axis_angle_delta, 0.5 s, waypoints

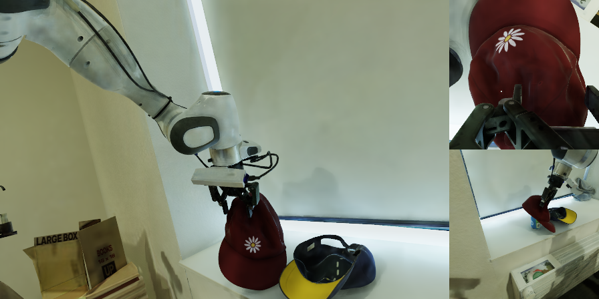R 614 2 185, 26 28 -92, -18 95 24, 70. Camera 40 -449 354, 79 61 2, 59 -77 -25

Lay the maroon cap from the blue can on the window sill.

position: 0.2 0.1 -0.5; rotation: -0.87 -0.50 0.01 0.4; gripper: 6.2
